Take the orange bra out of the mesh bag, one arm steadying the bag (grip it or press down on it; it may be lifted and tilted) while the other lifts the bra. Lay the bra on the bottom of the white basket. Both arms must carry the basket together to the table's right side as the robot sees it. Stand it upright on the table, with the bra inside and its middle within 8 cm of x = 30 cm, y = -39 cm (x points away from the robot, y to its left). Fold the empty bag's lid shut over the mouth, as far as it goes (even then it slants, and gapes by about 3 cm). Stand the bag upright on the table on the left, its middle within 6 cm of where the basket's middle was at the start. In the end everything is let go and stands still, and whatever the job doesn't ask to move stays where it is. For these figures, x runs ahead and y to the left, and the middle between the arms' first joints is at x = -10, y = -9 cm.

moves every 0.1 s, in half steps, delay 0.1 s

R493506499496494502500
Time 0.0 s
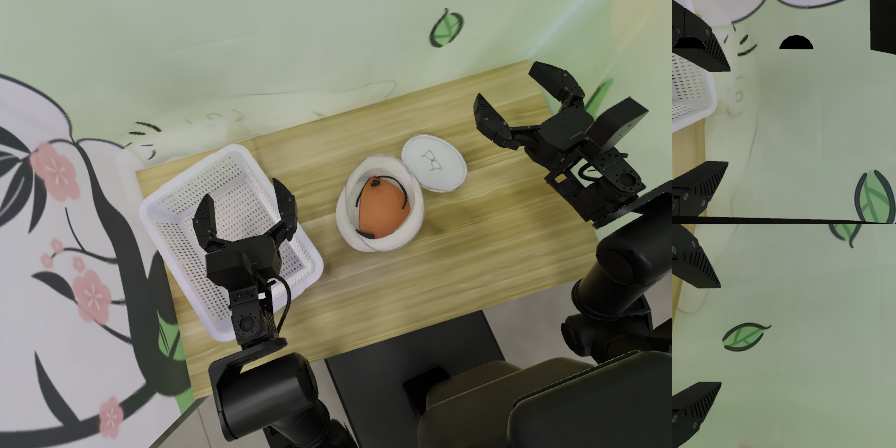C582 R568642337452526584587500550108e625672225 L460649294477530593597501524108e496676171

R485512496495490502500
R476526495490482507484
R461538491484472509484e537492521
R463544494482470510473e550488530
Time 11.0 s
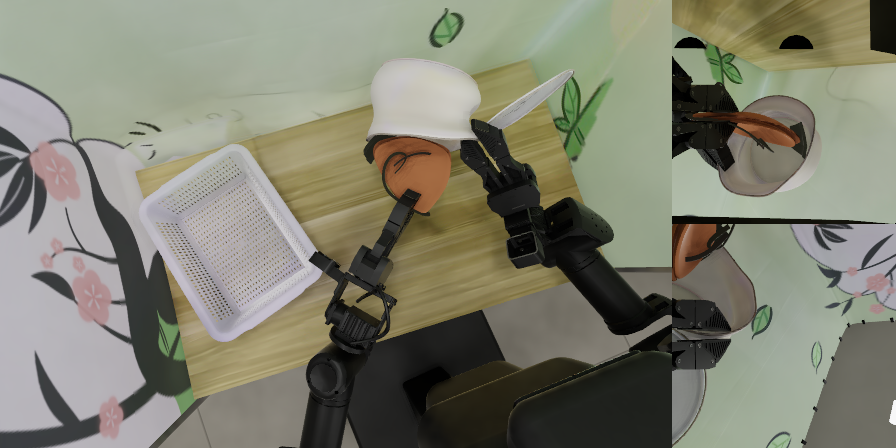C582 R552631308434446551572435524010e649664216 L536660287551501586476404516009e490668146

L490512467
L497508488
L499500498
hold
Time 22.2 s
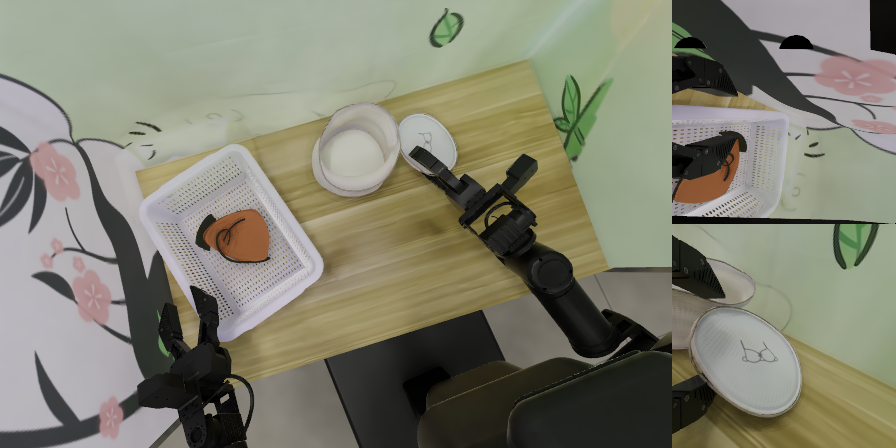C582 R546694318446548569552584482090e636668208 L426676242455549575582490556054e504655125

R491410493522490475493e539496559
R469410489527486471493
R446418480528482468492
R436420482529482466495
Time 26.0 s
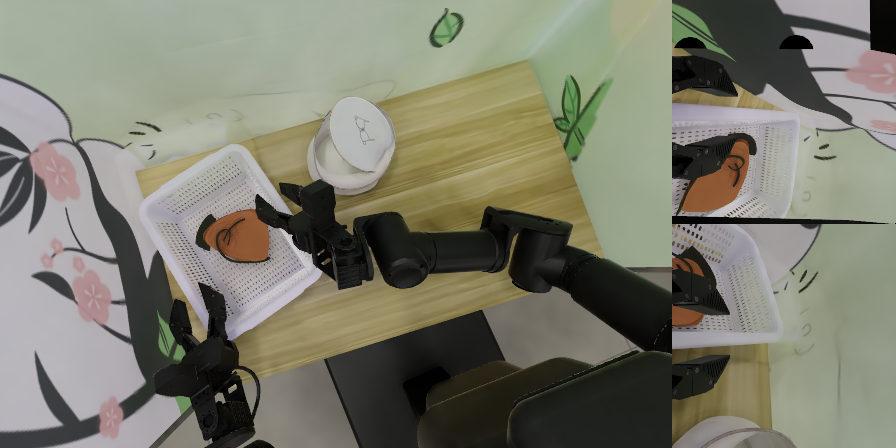C582 R465687294436555554577537552052e591660259 L427686243454548575582490557054e506654125

R493522488499498498460e495490513 L507526501501500497460
R496510495500500500460e496490515 L504512500502500499460
R500502500502500499477 L504506500500500500473
R497500493500498500485 L509506500499500498480
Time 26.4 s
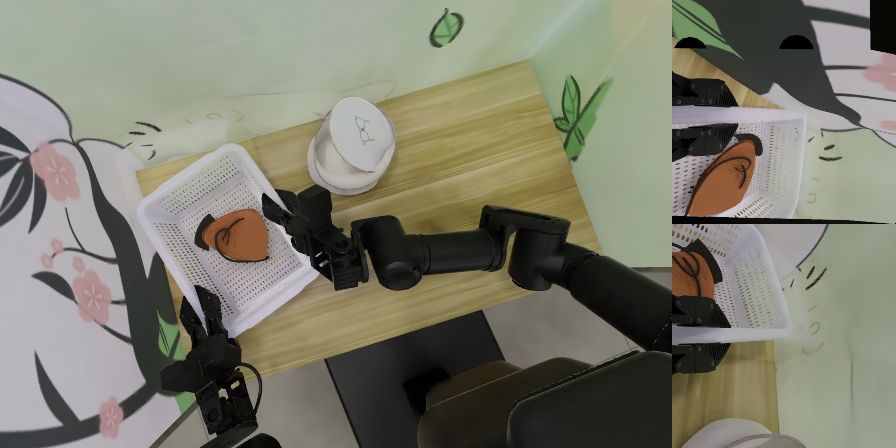C582 R464691294437555554577537552016e590659259 L427689243454548575582490556020e506654125

R497500493498498501485 L509506500499500498480
R497500493498500501485 L509506500499502498480
R497500493 L508506499
R497500493 L508506499
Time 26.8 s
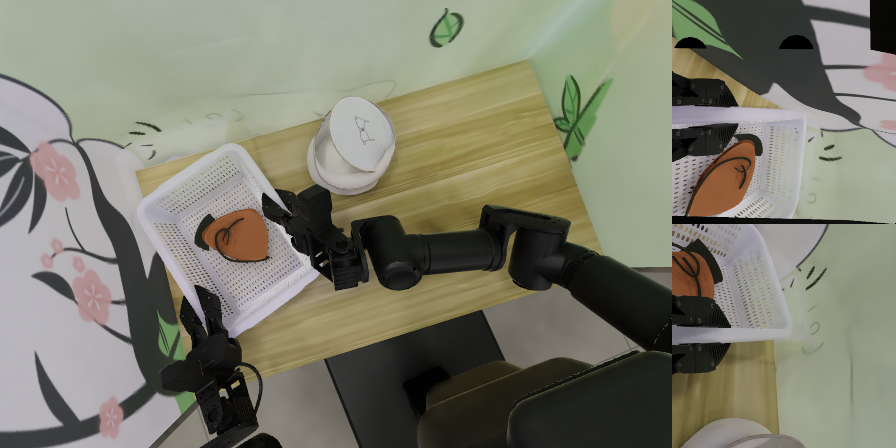C582 R464691294437555554577536552016e590659259 L427689243454548575582491556020e506654125

R497500493 L507506501
R497500493 L507506501
R497500493 L507508501
R498500495 L507506501
R498500495 L509506500
R498500495 L509506500
R498500495 L507506501
R498500495 L507506501
R500494496 L506498499
R501488497 L504490498
R507470497 L509472500e474474476
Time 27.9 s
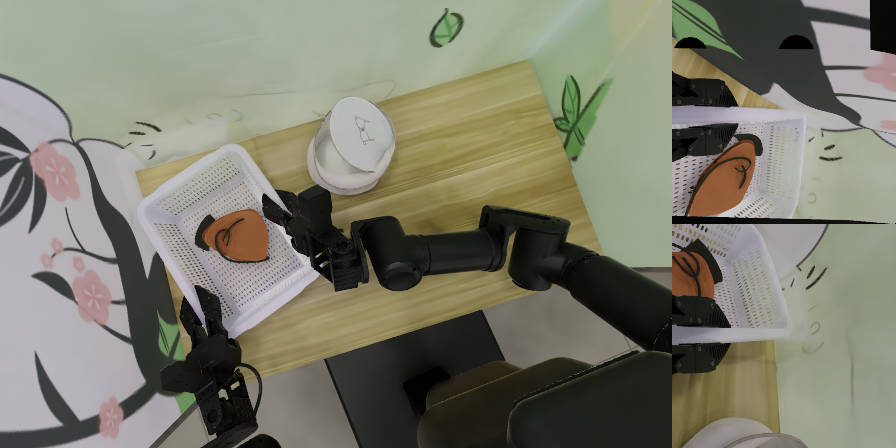C582 R465690293437556554577537552016e590659260 L427689243454548575582490556020e506653124

R513452501e510486528 L514454503e469464470
R532420514506506504490e520484537 L526426524504510505490
R553398527509512507490 L534410544507514506490
R560390533509514507490 L539402555509516505490
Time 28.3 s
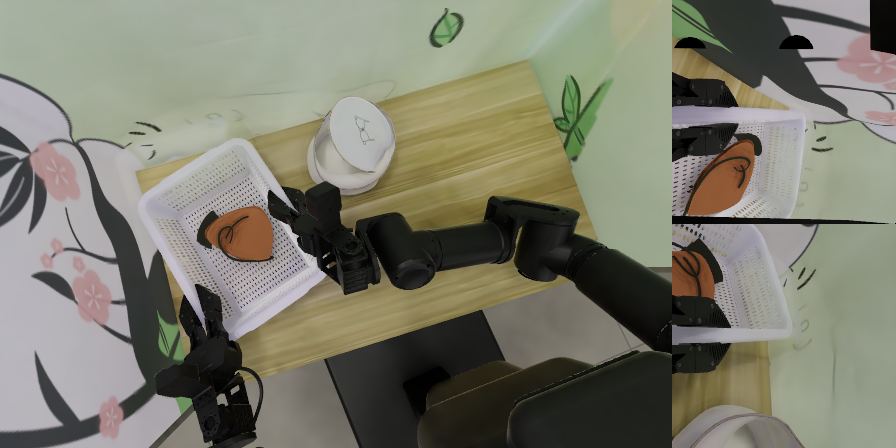C582 R471681294439556557579536550015e593657264 L431680245457548577584489553020e500649121

R560388533509514507490 L540402557509516507490e437494506
R558386533510514509490 L540398557508516508490e426494510
R559390531508514508490 L541400554508518508490
R563394529508514508490 L544406555508518508490
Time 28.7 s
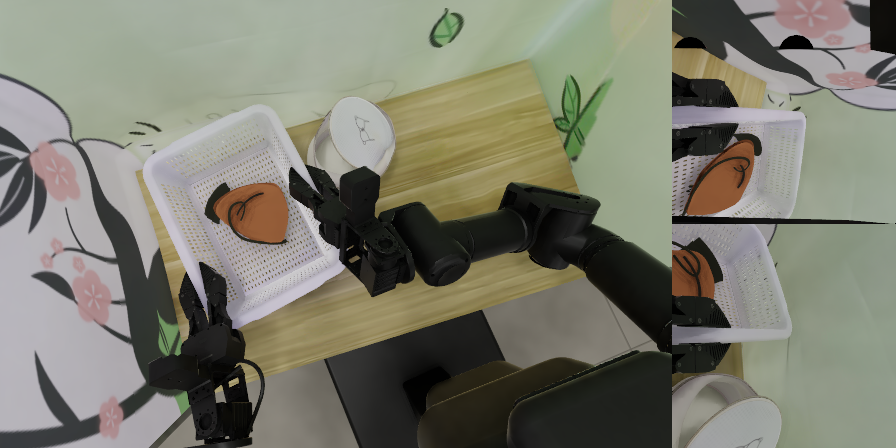C582 R484661301445551566583535543015e599655269 L439661256465543583589488544020e489649123

R567400528508514508490 L548412555507516506490
R582426523507514506490 L564436551507516506490
R594446520507516506490 L578456549505518507490
R609474516502516504490 L594480546501518502490
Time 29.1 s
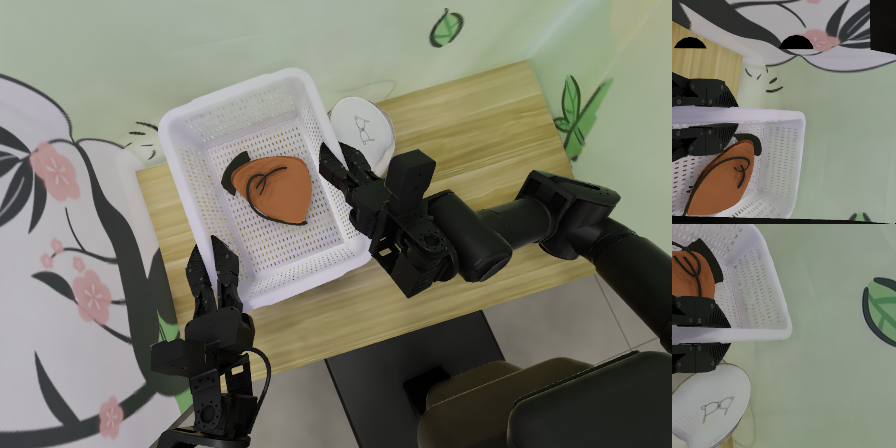C582 R500645306451546574587534536015e604655270 L450646267473538589594489533020e476651131

R620494511494518507490 L604494544498518501490
R623498512496518506490 L608500542501520502490
R623494512499516503490 L609498544501520502490
R623494512499516503490 L609498544500518500490e446504567
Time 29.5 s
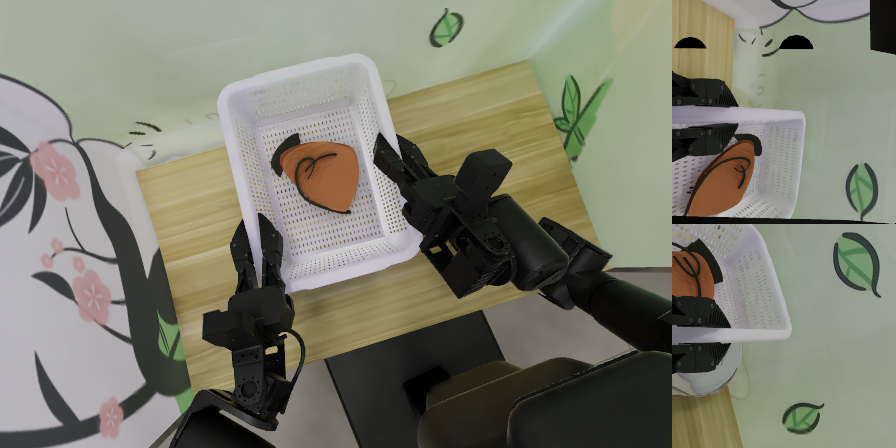C582 R524644309460546579590535525015e610668249 L470645275484538591597490521020e467653140

R623494512500518504490 L610496546501518502490e449506577
R620496511501518502490 L609498544500520500490
R620494511501516502490 L610498546500520500490
R620496511501516502490 L611498545500520500490
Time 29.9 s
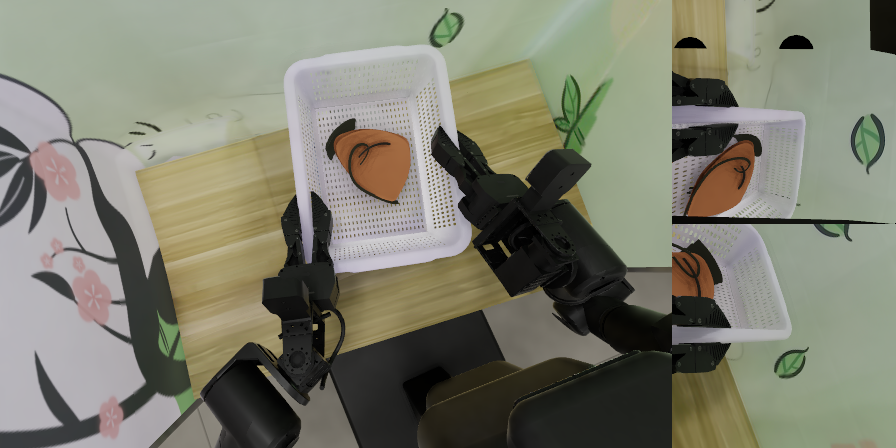C582 R549643311469546583592536514015e622671237 L491645285495538592599490510020e459656156

R621494513503518501490 L611498545500520500490
R619498512502518499490 L611502545500518500490
R619504512502516499490 L611506543500518500490
R608528507500516500490 L603528540497518499490
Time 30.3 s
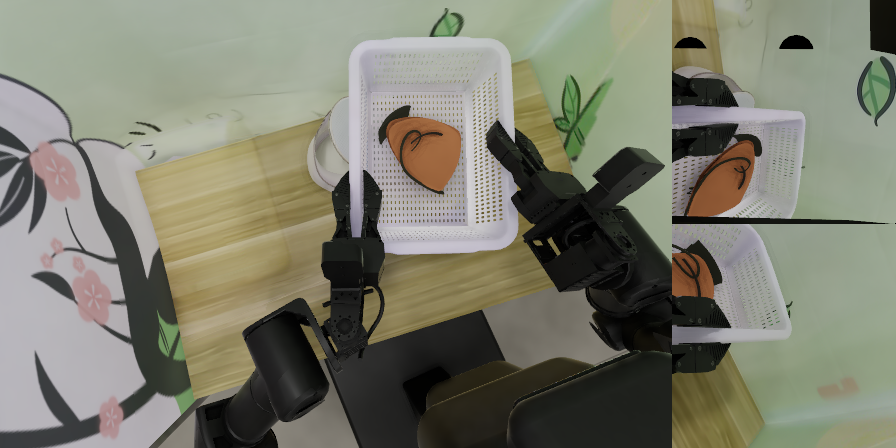C582 R572644314479546586593537503015e639668228 L512645294505538592599490498020e462663177

R600550504497516499490 L596548535496518500490
R592574501493514499490 L589572529494516501490
R587584499491514500490 L584582527491516500490
R583594496488514499490 L583592525489516500490
